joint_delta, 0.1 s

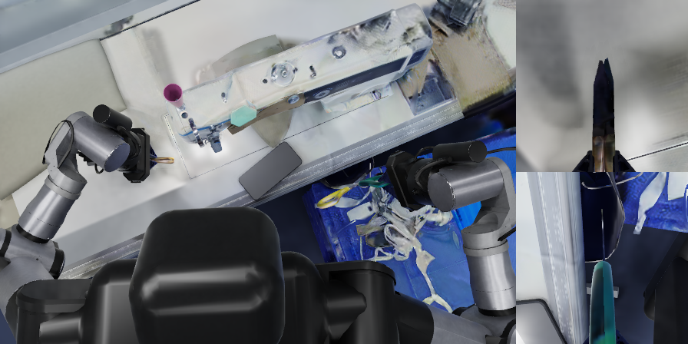R joints 19 -56 -26 -127 -77 90 -9, 215 -358 161, 16 20 -97, -91 -34 -22, 9. L joints -23 37 -24 -106 48 93 -37, 312 171 52, 1 -14 -99, 100 -3 1, 12. Camera 120 -81 1226, 12 0 -99, -6 -100 0

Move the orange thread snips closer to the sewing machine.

R501499498501501495500491 L477523469509539500570488
